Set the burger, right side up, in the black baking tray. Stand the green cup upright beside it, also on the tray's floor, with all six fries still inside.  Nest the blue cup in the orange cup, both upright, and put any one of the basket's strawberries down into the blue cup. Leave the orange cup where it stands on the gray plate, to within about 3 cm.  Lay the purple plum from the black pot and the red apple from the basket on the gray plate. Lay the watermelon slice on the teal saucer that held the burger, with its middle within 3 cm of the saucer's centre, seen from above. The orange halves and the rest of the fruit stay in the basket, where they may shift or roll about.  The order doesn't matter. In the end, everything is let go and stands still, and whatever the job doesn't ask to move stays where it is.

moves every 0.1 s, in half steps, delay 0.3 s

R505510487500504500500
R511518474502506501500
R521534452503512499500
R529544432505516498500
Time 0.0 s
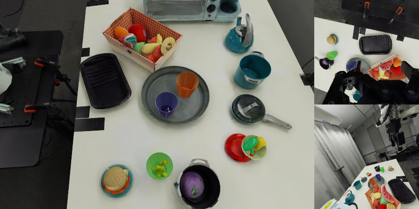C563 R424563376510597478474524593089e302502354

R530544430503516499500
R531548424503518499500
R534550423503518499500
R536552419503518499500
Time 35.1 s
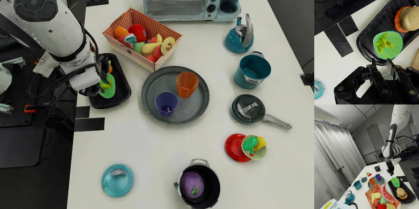C563 R455639340508599514538484591035e371492352

R594506450498486508500
R596508447498486508500
R599508446500484509500
R597508445501484507500
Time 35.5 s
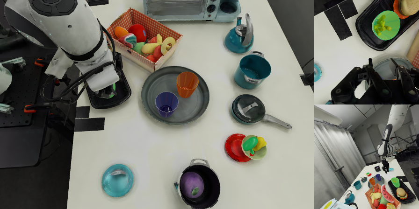C563 R467633336508599515534483593044e375493350

R599508446499484506500
R600508444499484506500
R598508447498484508500
R594516450498486508500
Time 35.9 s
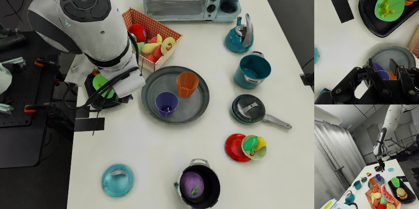C563 R481630330507599516526483595044e384498348

R585522454498486508500
R573528459499488506500
R563532463499490506500
R551530468499492506500
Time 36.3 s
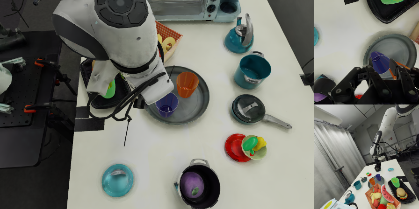C563 R493628325506599516520484597044e392502346

R535534476499494506500
R525538484499496506500
R515540488499498506500
R513542489499498506500
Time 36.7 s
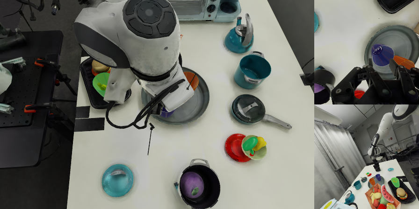C563 R500629322505599516516484597044e397506344

R512542490
R514540491
R514536491
R514530491
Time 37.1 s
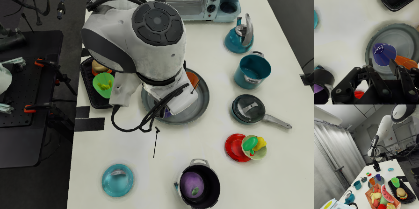C563 R501632321504599516516484597044e400508344

R514526491
R514524491
R514522491
R514522491
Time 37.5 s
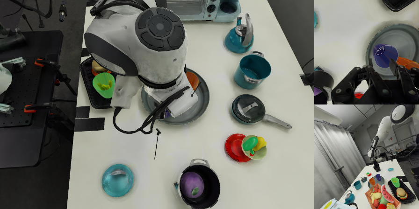C563 R501634321503599516516484597044e401510343

R508516493
R505508494
hold
R500496500
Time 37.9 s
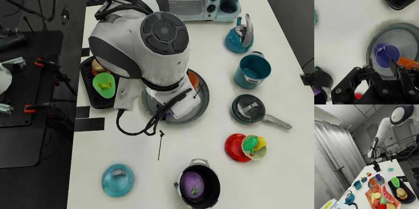C563 R502636321502599516515484598044e402511343

R498494504
R495496504
R495496504
R495496502
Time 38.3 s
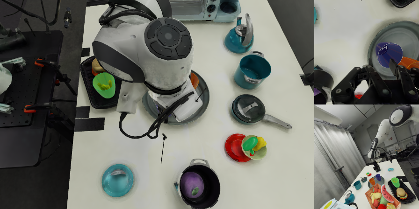C563 R503637320502599515515484598044e404512342

R495496502
R495496502
R495496502
R495496502
R495496502
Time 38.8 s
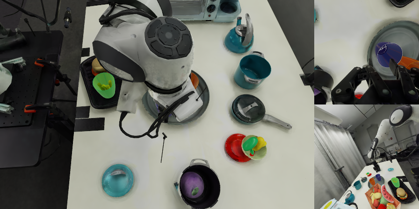C563 R503637320502599515515484598044e404512342

R495498502
R495498502
R495500502
R495500502
R496500503
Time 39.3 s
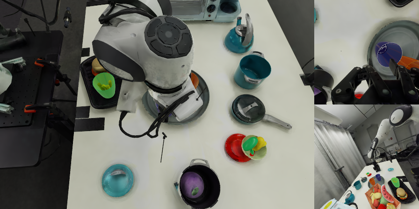C563 R503637320502599515515485598044e403512342

hold
hold
hold
hold
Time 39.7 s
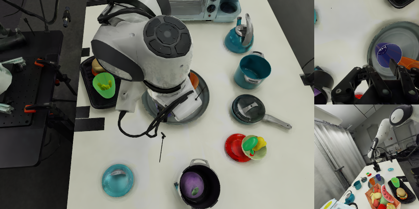C563 R503637320502599515516484598044e403512342

R505516503
R509530505
R511542506
R513554505
R515548501
R519548499
R522544498
